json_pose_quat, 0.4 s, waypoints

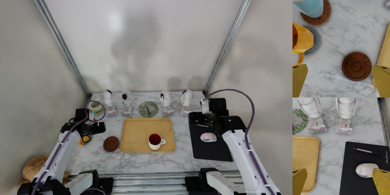R 282 -301 258, 65 0 -76, 1 -100 1, 93. L 265 336 159, 45 8 -89, 25 -97 4, 92. Camera -116 -2 841, 69 1 -72, -1 -100 -2
{"right": {"position": [0.282, -0.301, 0.258], "rotation": [0.003, 0.937, 0.008, 0.349], "gripper": 0.093}, "left": {"position": [0.265, 0.336, 0.159], "rotation": [0.010, -0.964, -0.125, -0.234], "gripper": 0.092}}

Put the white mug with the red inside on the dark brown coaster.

{"right": {"position": [0.281, -0.301, 0.258]}, "left": {"position": [0.242, 0.176, 0.142], "rotation": [0.026, -0.964, -0.210, -0.162], "gripper": 0.093}}
